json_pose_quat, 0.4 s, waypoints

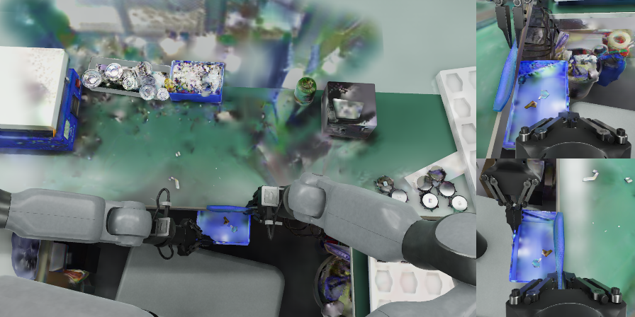R 368 -110 11, 0 41 -91, 97 20 9, 11. L 271 -38 -52, 12 -63 -77, -98 -19 0, 2. Camera 132 -136 1184, 30 7 -95, 23 -97 0
{"right": {"position": [0.368, -0.110, 0.011], "rotation": [0.133, -0.609, -0.765, -0.165], "gripper": 0.011}, "left": {"position": [0.271, -0.038, -0.052], "rotation": [0.219, 0.725, -0.599, 0.261], "gripper": 0.002}}

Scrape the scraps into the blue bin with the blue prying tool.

{"right": {"position": [0.378, -0.110, 0.035], "rotation": [0.134, -0.608, -0.765, -0.163], "gripper": 0.000}, "left": {"gripper": 0.000}}
